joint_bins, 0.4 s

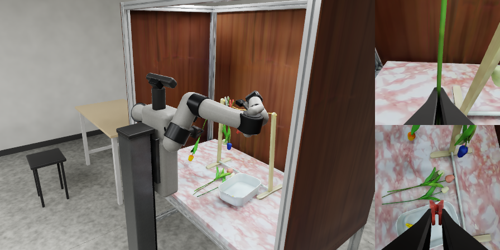R joints -56 70 -40 -125 43 42 -54, 480 -111 382, 14 60 -79, 98 -21 1, 12. L joints 27 25 11 -143 22 32 0, 533 240 235, 98 -8 -20, -8 -100 1, 3. Torso joints 665. Base. Camera -650 -967 895, 62 71 -34, 75 -66 0

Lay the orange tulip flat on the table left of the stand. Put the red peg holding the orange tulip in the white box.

148 137 110 119 119 130 160 0 112 146 166 142 156 193 105 0 128 128 128 128
